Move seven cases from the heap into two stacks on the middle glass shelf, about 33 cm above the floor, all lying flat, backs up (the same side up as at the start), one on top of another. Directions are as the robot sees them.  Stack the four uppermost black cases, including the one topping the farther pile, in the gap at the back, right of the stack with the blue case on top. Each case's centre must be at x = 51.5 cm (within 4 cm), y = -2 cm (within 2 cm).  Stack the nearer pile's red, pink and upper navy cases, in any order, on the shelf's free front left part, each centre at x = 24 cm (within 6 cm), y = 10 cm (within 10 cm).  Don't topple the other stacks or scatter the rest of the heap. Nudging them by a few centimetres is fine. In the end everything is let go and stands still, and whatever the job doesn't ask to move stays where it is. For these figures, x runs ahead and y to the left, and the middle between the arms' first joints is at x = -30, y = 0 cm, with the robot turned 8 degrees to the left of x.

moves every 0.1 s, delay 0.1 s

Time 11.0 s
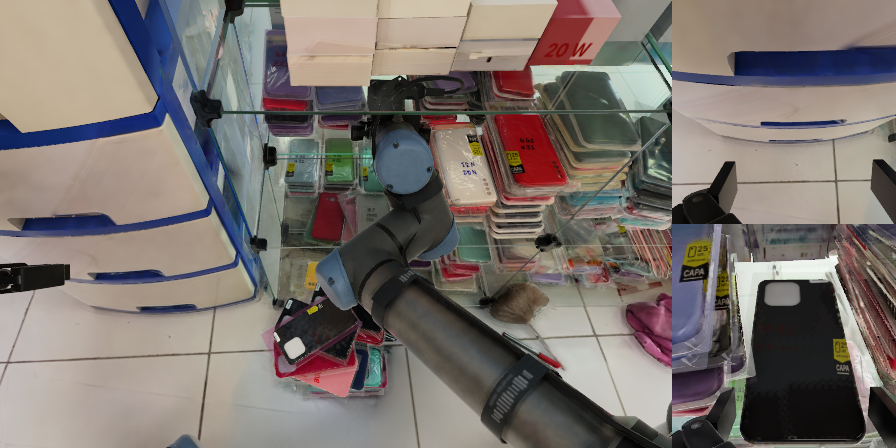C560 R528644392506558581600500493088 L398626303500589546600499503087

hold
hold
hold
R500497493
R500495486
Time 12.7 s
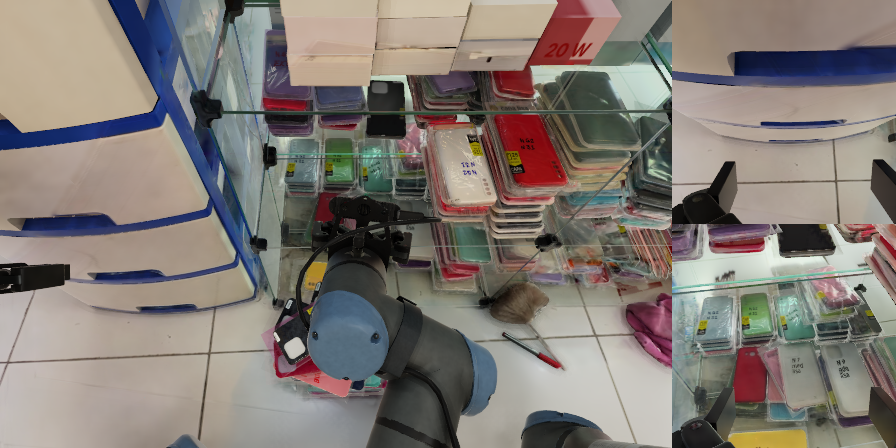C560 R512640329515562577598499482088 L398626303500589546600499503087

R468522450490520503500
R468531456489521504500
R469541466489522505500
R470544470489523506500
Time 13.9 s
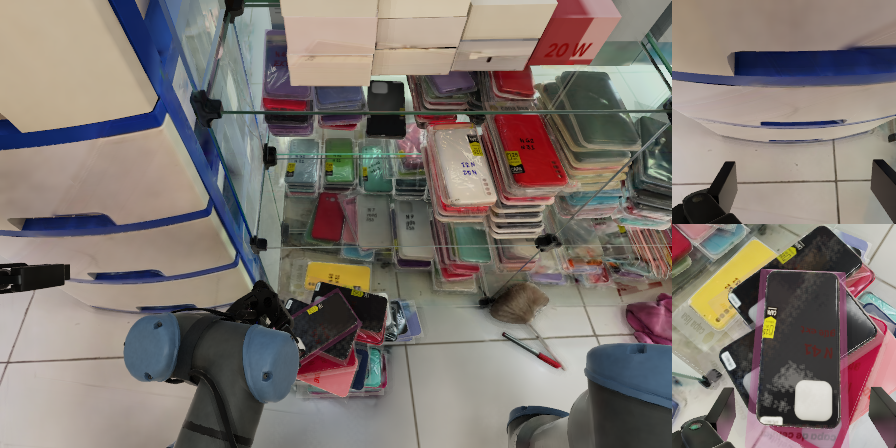C560 R479684295540588526556499417088 L398626303500589546600499503087

R496510496500504501500
R498504498
hold
hold
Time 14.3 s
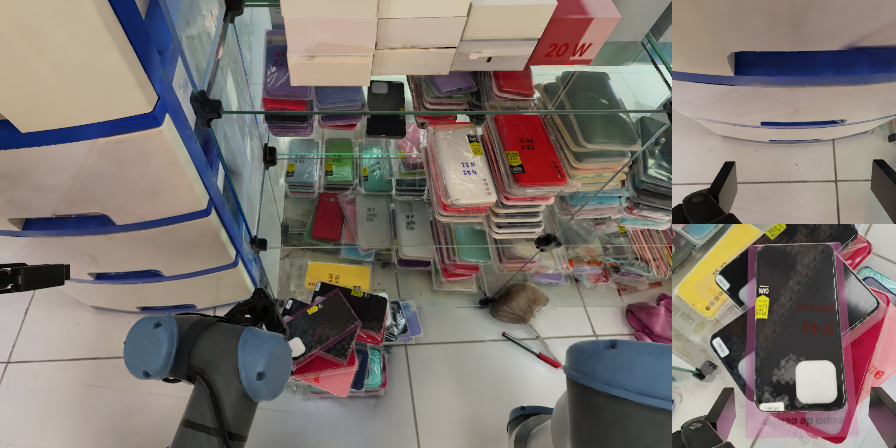C560 R477688294540589524552500414088 L398626303500589546600499503087

hold
R502505501
R505510502500499500500
R508518503
R510522504500498500500
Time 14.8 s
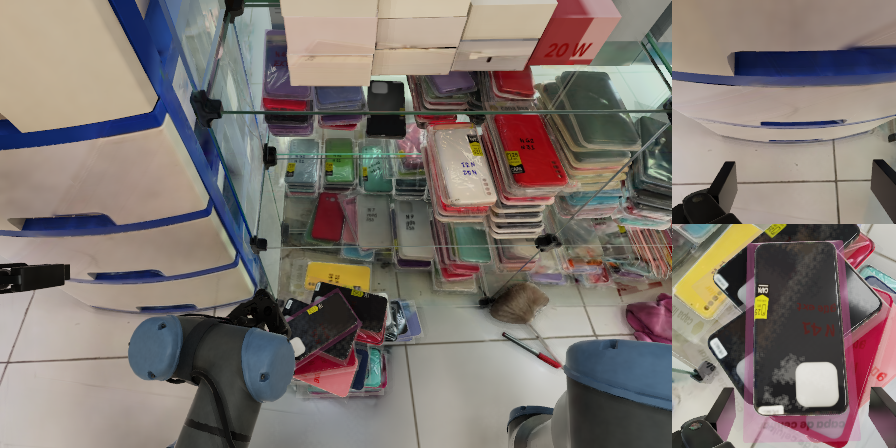C560 R478690294539589524552500415088 L398626303500589546600499503087

R510521505
R509518505
R506513504
R505512503
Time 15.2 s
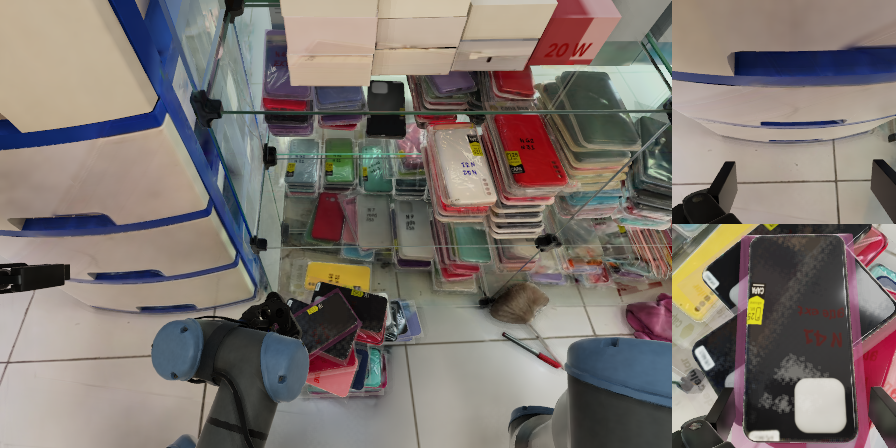C560 R481697296539589525553500415088 L398626303500589546600499503087

R503507502
R502503501
R500500500500500500482
R500500500500500500482
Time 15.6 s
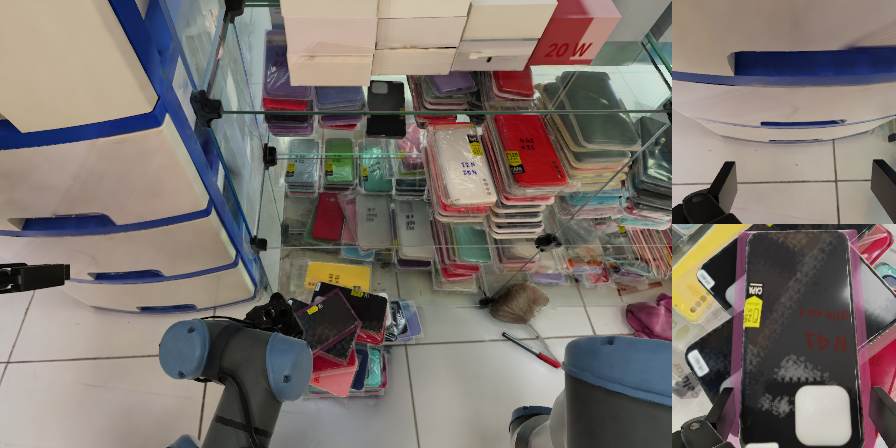C560 R482700296539589525553500415087 L398626303500589546600499503087

R500500500500500500484
R500500500500500500491
R500500500500500500491
R500500500500500500491
R500495501
R500491501500502500490
R499492503500508500490
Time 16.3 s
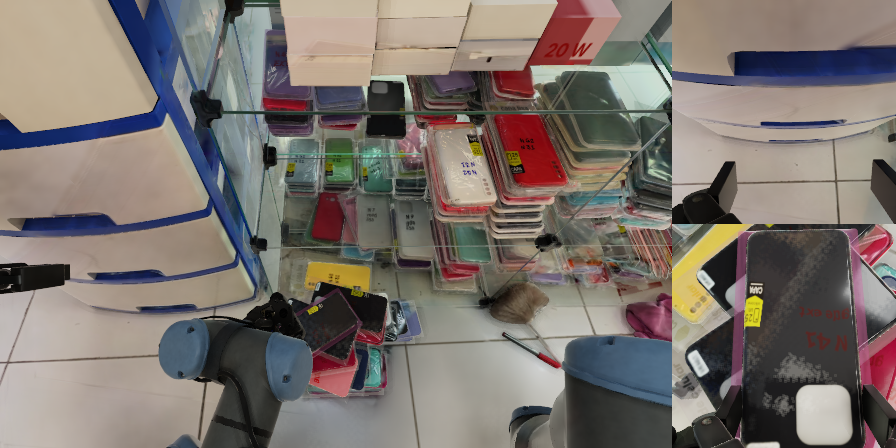C560 R482699296539589525553500415080 L398626303500589546600499503087

R498496504500514500490
R497499506499518500490
R497500506499519500490
R498504504500514500490
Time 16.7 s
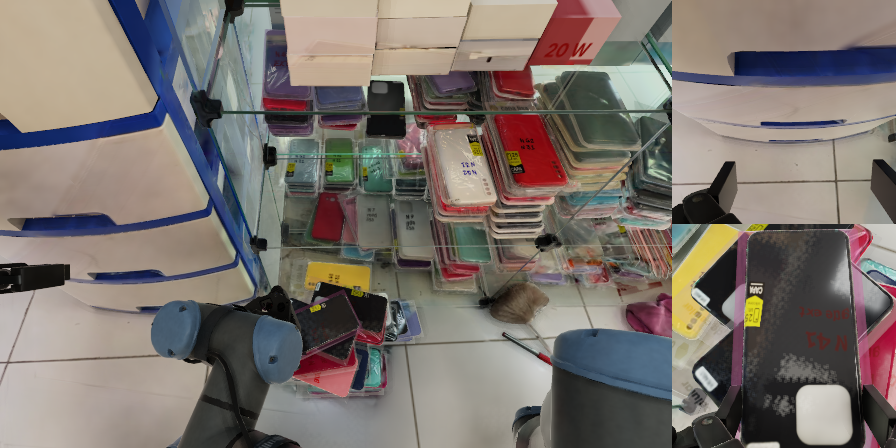C560 R481697298543589517538500407080 L398626303500589546600499503087

R499508502500508500490
R500507501500502500514
R501504501500501500508
R500500500500500500508
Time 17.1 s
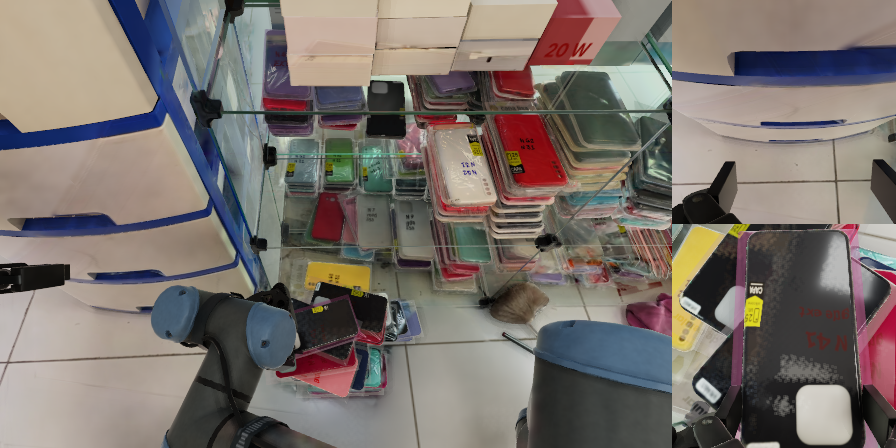C560 R481699299544589513528500404084 L398626303500589546600499503087

hold
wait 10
R499500500501500496500
R499499499502500493500
R497499499505500487500
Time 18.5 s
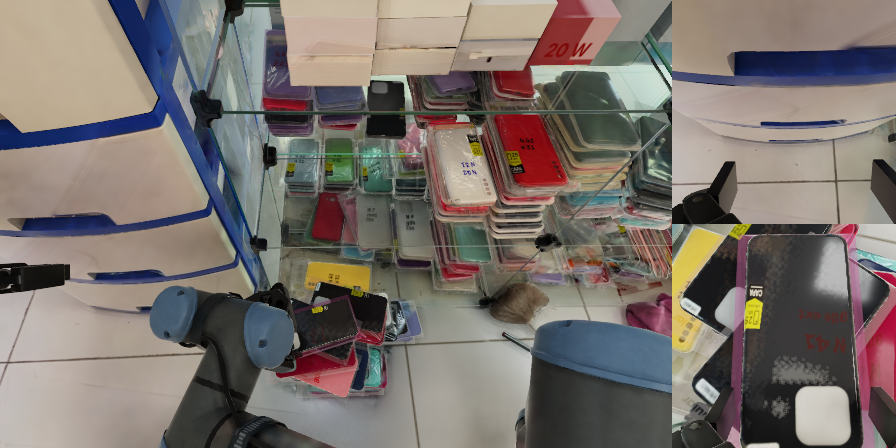C560 R481699299546588513528499404088 L398626303500589546600499503087

R496498499506500484500
R494499499507499481500
R494500498506499481500
R495501498505500484500
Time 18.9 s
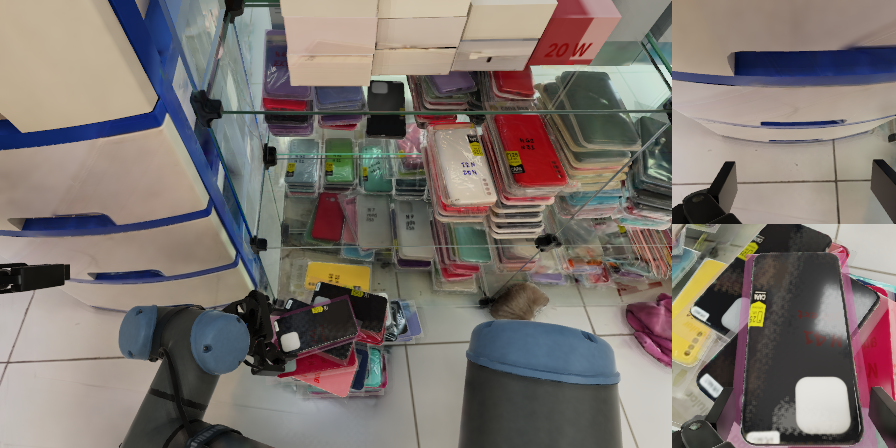C560 R479698298563575519529500404088 L398626303500589546600499503087

R496501499504500488500
R499501500503500494500
hold
R500500500500500500482
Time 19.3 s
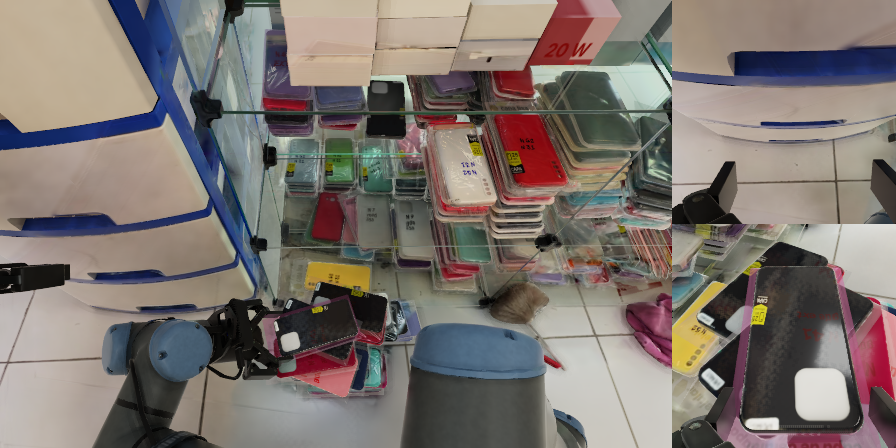C560 R478698298573565522529500404088 L398626303500589546600499503087

R500500500500500500482
R500500500500500500484
R500500500500500500491
R500500500500500500491
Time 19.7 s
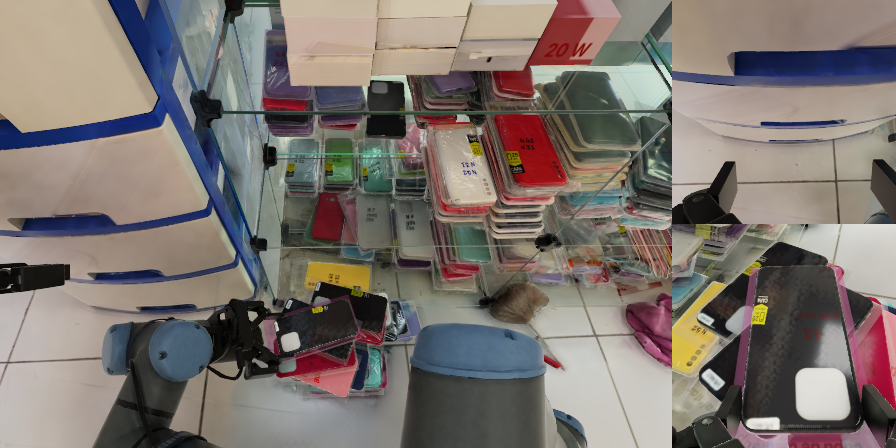C560 R478698298573565522529500404080 L398626303500589546600499503087

R500500500500500500491
R501493500
R501486500
R506467496500498500490
R511453493500496500490
R517439488500493500490
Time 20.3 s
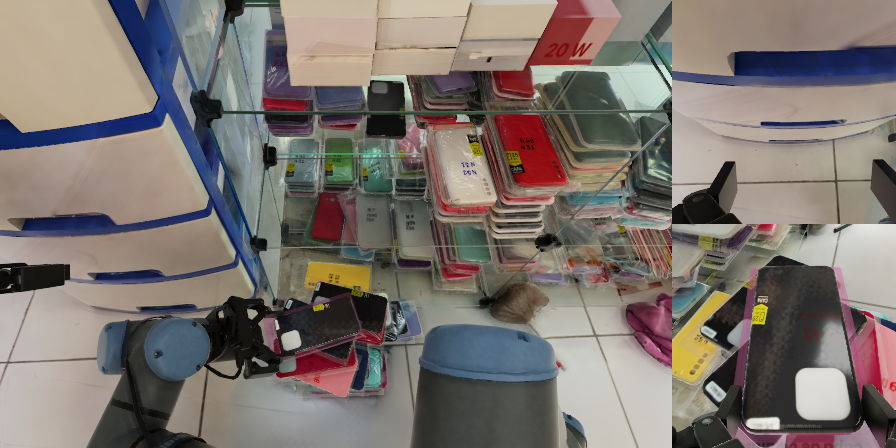C560 R479691297573565523530500405080 L398626303500589546600499503087

R520435487500491500490
R521432487500490500490
R520431488500490500490
R517434492500489500490
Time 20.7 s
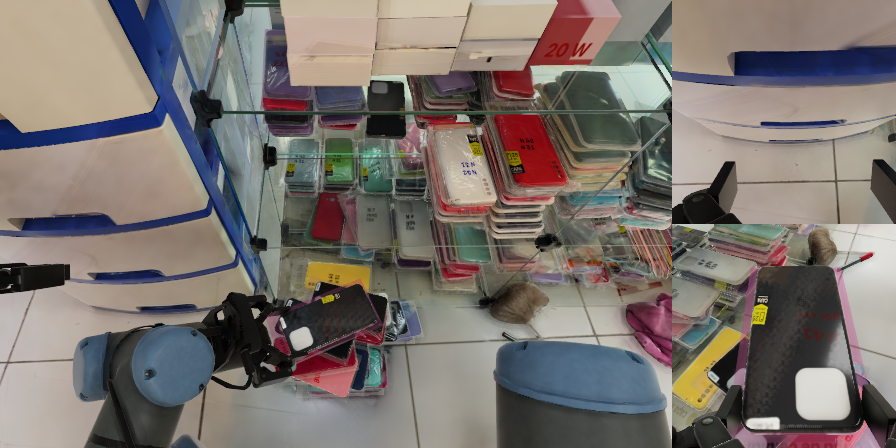C560 R486667292570564531540499408080 L398626303500589546600499503087

R515435495500487501490
R508447506500484501490
R503455514500481501490
R496471528500477500490
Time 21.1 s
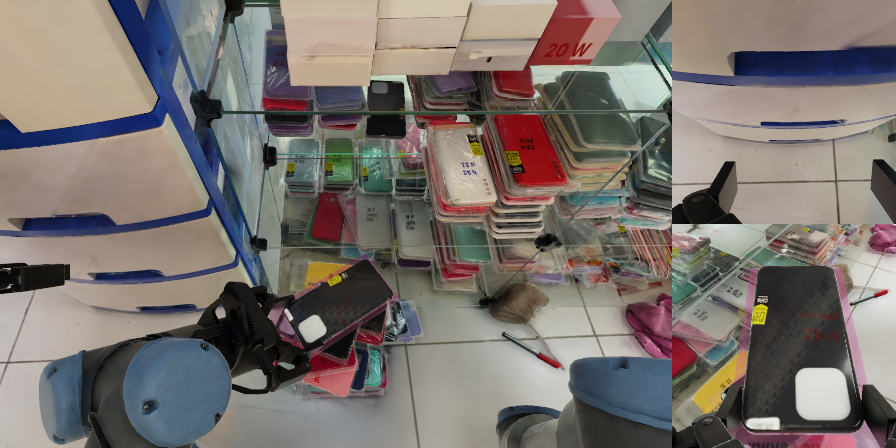C560 R491645292563565543556500417080 L398626303500589546600499503087

R493480536500473500490
R499491545500470500490
R507495549500468500490
R522497549500470500490
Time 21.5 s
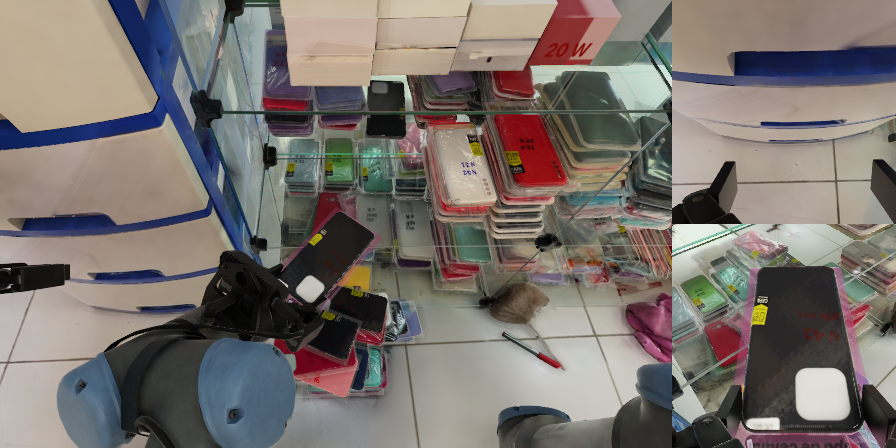C560 R490639306545565562581500442080 L398626303500589546600499503087

R531497547500472500490
R542495546500476500490
R547494546500479500490
R549492547500484500490
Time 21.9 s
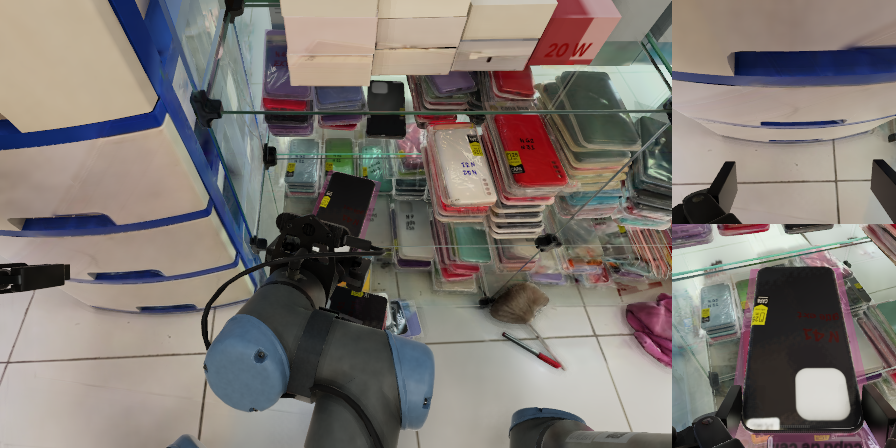C560 R502638323521565573596500473080 L398626303500589546600499503087

R549492548499486500490
R541492550499490500490
R533494549499493500490
R518497538500497500490
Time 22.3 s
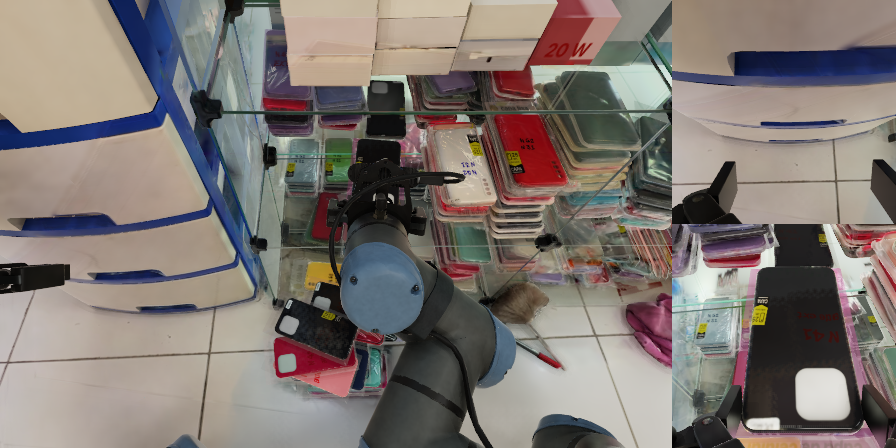C560 R519635341508566575599500489080 L398626303500589546600499503087

R510498527
R502499512
R501499505
hold
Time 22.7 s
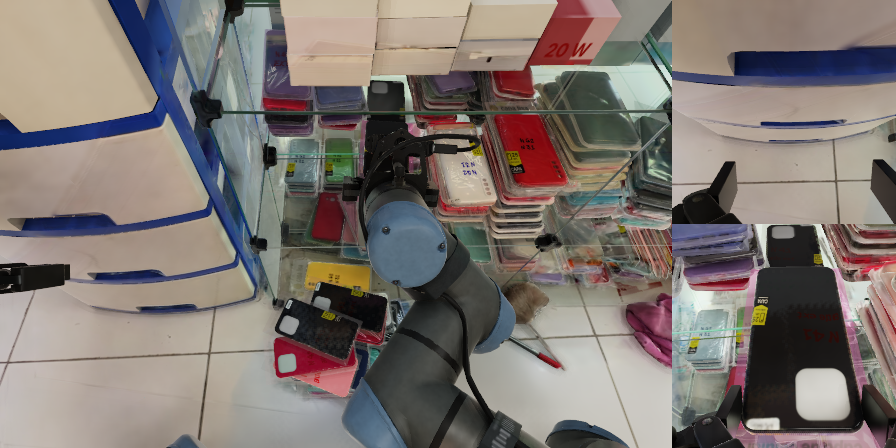C560 R523635350507566575600500491080 L398626303500589546600499503087

hold
R501500507
R501501514
R503504532
R503506543
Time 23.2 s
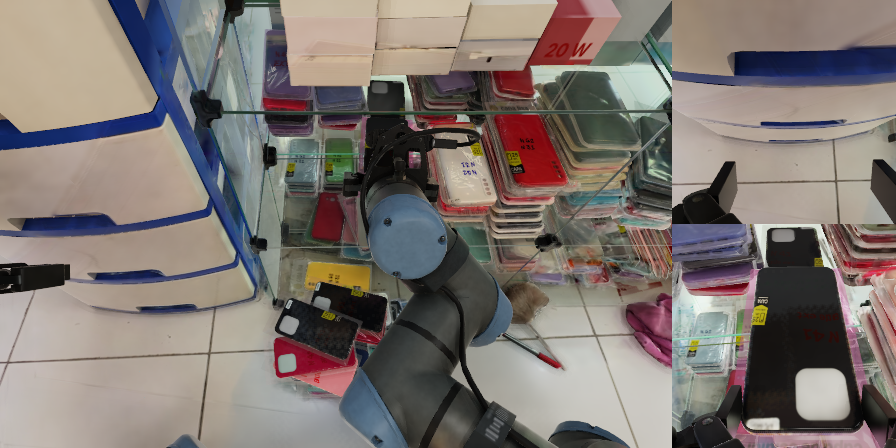C560 R524635353507566575600500491080 L398626303500589546600499503087

R505507550
R504506548
R504505545
R503505541
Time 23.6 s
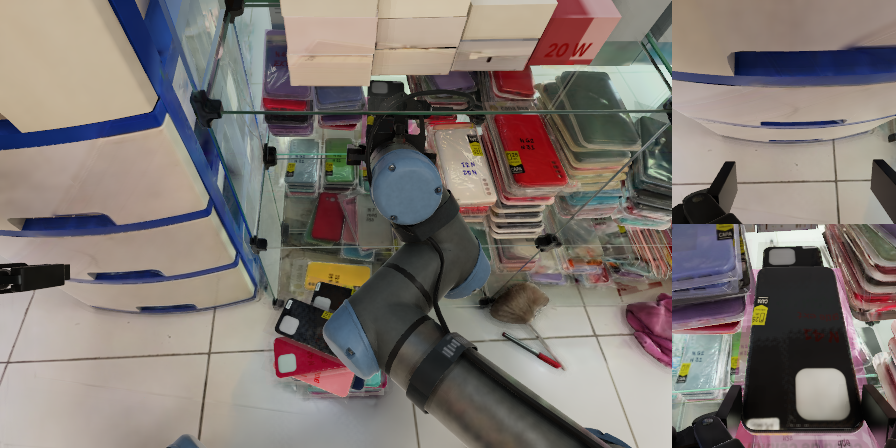C560 R526637370507566575600500491080 L398626303500589546600499503087

R503504537500499500490
R503504535
R503503534500498500490
R503504534
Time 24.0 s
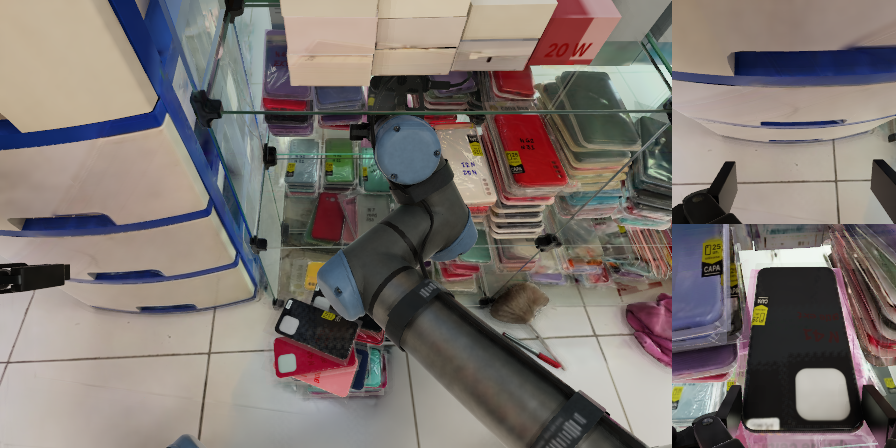C560 R527638384506565575600500492080 L398626303500589546600499503087

R502507525
R501510517
R500508506500500500514
R500504503500500500508
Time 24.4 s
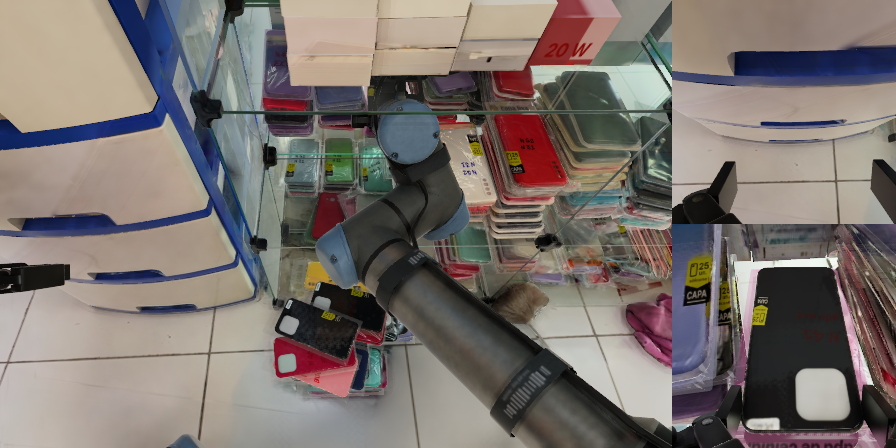C560 R528640392505566575600500493080 L398626303500589546600499503087

R500501500500500500508
hold
hold
hold
